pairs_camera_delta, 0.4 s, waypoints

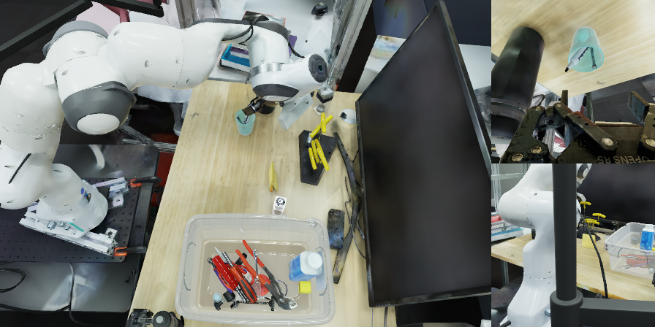R 23 -197 1027, -42 8 90, -67 64 -37, 81. Camera 977, 0 -50 -86

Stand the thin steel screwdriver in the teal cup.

position x=+0 y=-4 z=-5 rotation rx=+0.0 ry=-0.9 rz=+0.4 grip=-1
